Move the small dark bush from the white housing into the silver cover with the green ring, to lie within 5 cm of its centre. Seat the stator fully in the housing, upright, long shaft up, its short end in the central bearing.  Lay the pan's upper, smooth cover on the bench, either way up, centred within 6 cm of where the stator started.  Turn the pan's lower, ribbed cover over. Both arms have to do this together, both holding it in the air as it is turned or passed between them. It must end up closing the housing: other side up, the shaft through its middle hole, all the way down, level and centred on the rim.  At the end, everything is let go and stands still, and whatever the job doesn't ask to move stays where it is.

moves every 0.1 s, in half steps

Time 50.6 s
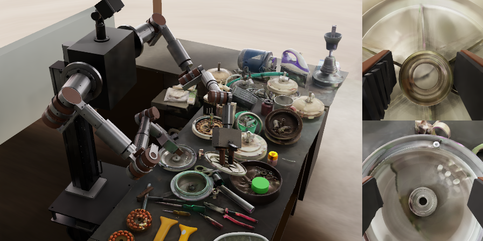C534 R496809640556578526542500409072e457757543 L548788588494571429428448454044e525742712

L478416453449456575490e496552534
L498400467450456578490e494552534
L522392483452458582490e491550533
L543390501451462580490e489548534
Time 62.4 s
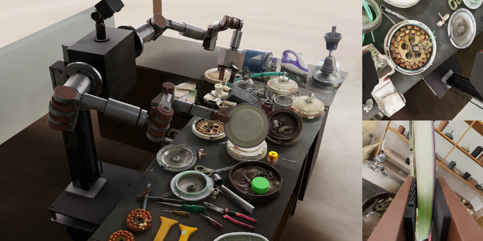C534 R552749615591508460470446421011e475731569 L558754712477586455425455451072e547723808

R490588649440450505490e472574545
R470590665437448502490e465576549
R448590675435448497490e459574551
R429584676437448492490e457568550
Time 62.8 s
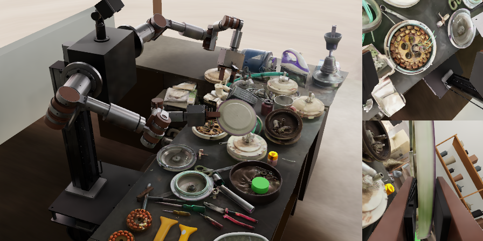C534 R544770656600496503498410457011e467748580 L558754712477586455425455451072e547723808

R415576666441452490490e457560546
R410564649448456487490e460550541
R414550624458462486490e466538534
R431536590470474488490e474528527
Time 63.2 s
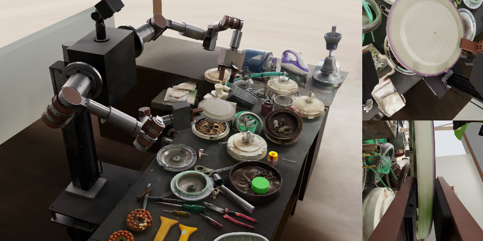C534 R526783686593493536496400492011e459758588 L558754712477586455425455451072e547723808

R458522552485486493490e483516517
R484508519495494498490e494506507
hold
hold
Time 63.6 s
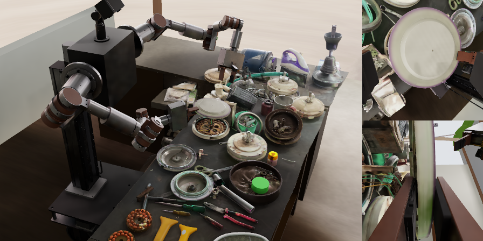C534 R522784691591493541494400496011e458760590 L558754712477586455425455451072e547723808

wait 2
R499510498
R499520498
R499522498
R499522498e472534493
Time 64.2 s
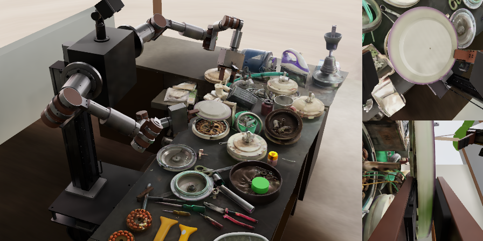C534 R523787691591492541493400497011e456762590 L558754712477586455425455451072e547723808

R497514499e471536492
R498516494
R499516498
R500514500
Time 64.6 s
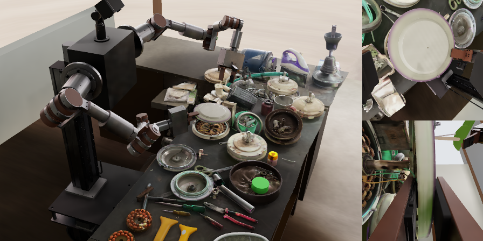C534 R523791690591493540493400497011e452766589 L558754712477586455425455451072e547723808

R498512501e476524498
R497512499e473528497
R500516496
R499512498
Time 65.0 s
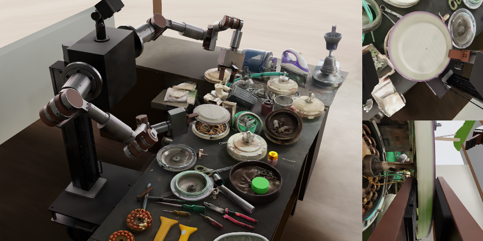C534 R522794690591493540494400497011e448770589 L558754712477586455425455451072e547723808

R500506500
R498504501e481516501
R498506501e478520498
R499512498
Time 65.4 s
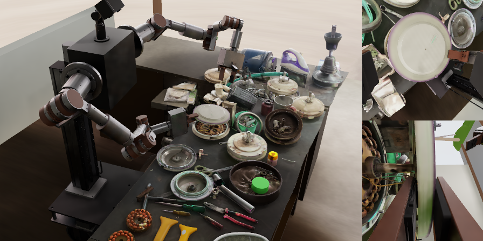C534 R522794690591493541494400497011e446772589 L558754712477586455425455451072e547723808

R500508500
R500506500
R500506500e483514500
Re481516501
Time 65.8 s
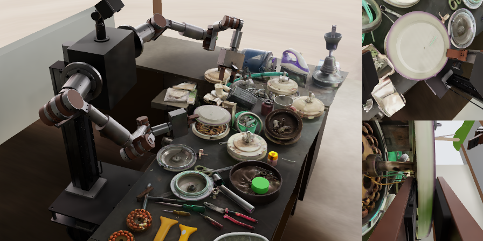C534 R523795690591493541493400497011e444773589 L558754712477586455425455451072e547723808

R499506498
R499506498
R500506500
R500504500
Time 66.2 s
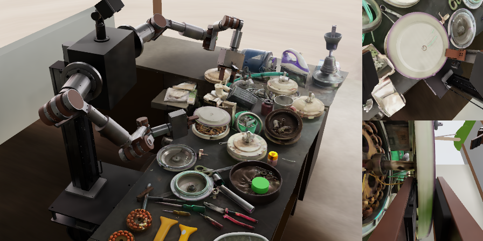C534 R523797690591493540493400497011e442775589 L558754712477586455425455451072e547723808

R498504501e484512502
R500506500e479514501
R499508498
R500506500
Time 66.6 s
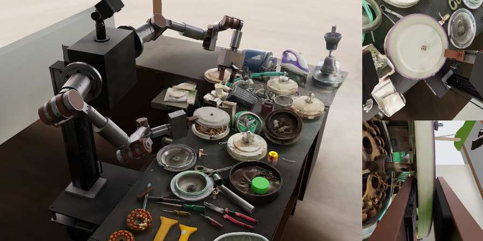C534 R522798690591493540494400497011e440776589 L558754712477586455425455451072e547723808

R500504500
hold
hold
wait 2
R498510501499500503490
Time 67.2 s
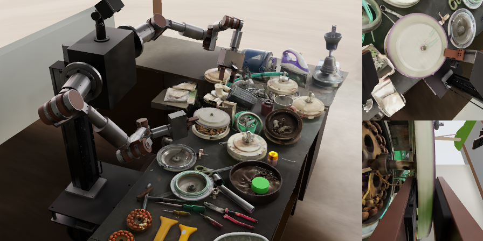C534 R522799690591493540494400498011e440776590 L558754712477586455425455451072e547723808

R499520503498500505490
R500522504498500507490
R498522505496500508490
R499518503498500505490e483510506
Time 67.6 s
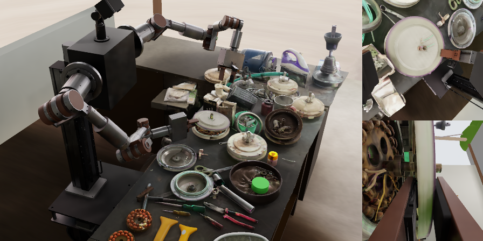C534 R522803691591498541499400499011e439777590 L558754712477586455425455451072e547723808

R501516502499500503490e481512507
R499516498
R499512498
R500506500500500500535
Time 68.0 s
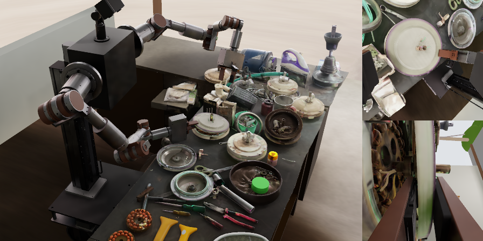C534 R522806691591500541500400500019e437778591 L558754712477586455425455451072e547723808

R498502501500500500535
R499500503500500500519
hold
hold
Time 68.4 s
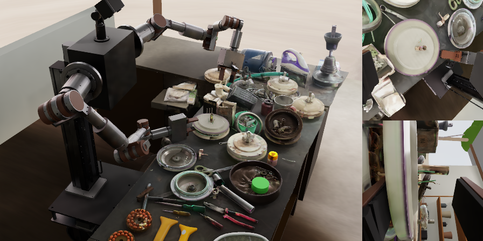C534 R522806691591499541499400500046e437778592 L558754712477586455425455451072e547723808

hold
R492500495
R485500493
R482500492
R482502492e478516487
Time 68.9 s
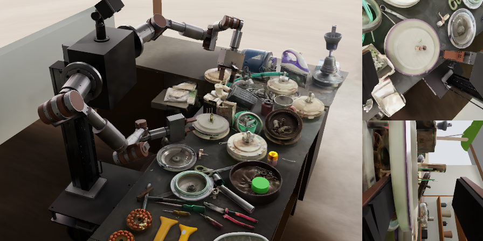C534 R520805690591499541499400499046e436779590 L558754712477586455425455451072e547723808

R482502492e477516489
R479504491
R480500492
R482498492
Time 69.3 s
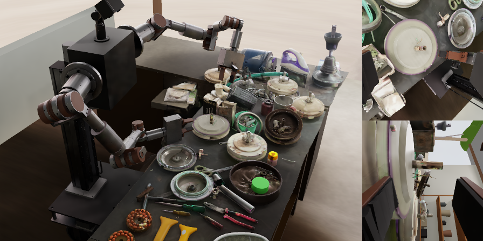C534 R515805688591499541499400499046e432782587 L558754712477586455425455451072e547723808

R490500495
R490494497
R487484494
R489480493e487510488
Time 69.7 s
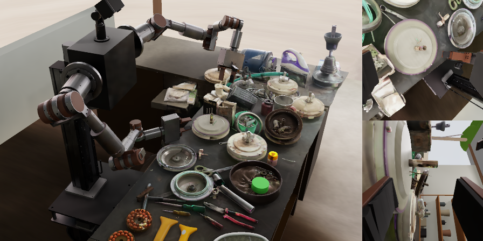C534 R513802687591499541499400499046e431783584 L558754712477586455425455451072e547723808

R492476496e486508490
R495484498
R495482498
R494476496
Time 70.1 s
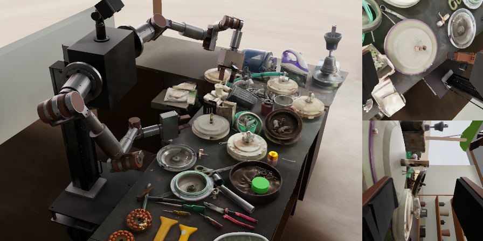C534 R511798687591499541499400499046e430784582 L558754712477586455425455451072e547723808

R497484497
R498496501
hold
hold
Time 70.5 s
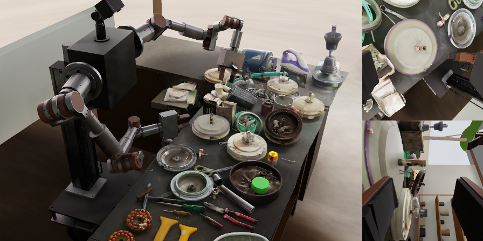C534 R511797686591499541499400499046e430784582 L558754712477586455425455451072e547723808

hold
hold
hold
hold
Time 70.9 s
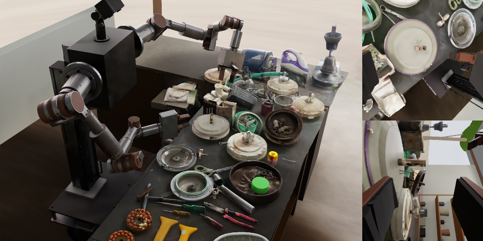C534 R511797686591499541499400499046e430784582 L558754712477586455425455451072e547723808

hold
hold
hold
hold
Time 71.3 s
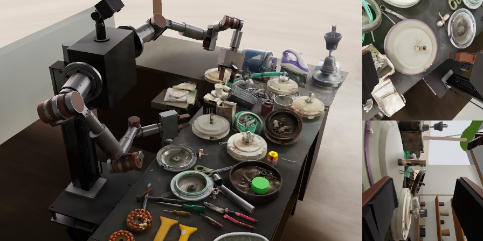C534 R511797686591499541499400499046e430784582 L558754712477586455425455451072e547723808

hold
hold
hold
hold
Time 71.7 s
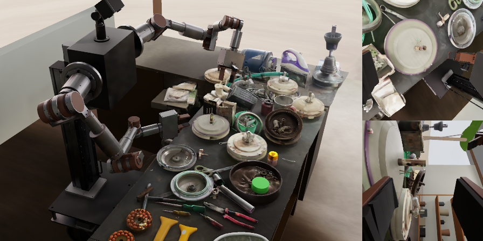C534 R511797686591499541499400499046e430784582 L558754712477586455425455451072e547723808

done
